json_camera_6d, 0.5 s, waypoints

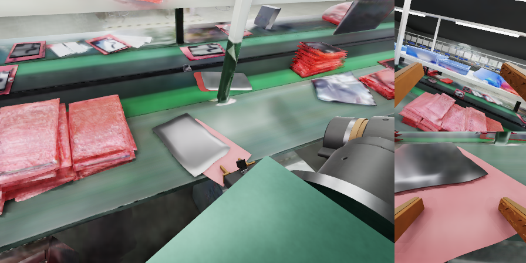R 128 123 697, -41 -38 83, 90 -29 32, 72. L -490 138 -215, -59 -77 25, 80 -57 17, 72. Base. Head -41 50. Camera 612, 6 -66 -75
{"right": {"position": [0.128, 0.123, 0.697], "rotation": [-0.114, -0.879, -0.462, 0.903, -0.285, 0.321], "gripper": 0.072}, "left": {"position": [-0.490, 0.138, -0.215], "rotation": [-0.008, -0.301, -0.953, 0.804, -0.569, 0.173], "gripper": 0.072}, "base": [0.000, 0.000, 0.000], "head": [-0.713, 0.873]}

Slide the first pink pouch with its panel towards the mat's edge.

{"right": {"position": [0.133, 0.140, 0.682], "rotation": [-0.089, -0.883, -0.461, 0.923, -0.247, 0.294], "gripper": 0.072}, "left": {"position": [-0.490, 0.138, -0.215], "rotation": [-0.010, -0.302, -0.953, 0.804, -0.569, 0.172], "gripper": 0.072}, "base": [0.000, 0.000, 0.000], "head": [-0.714, 0.872]}
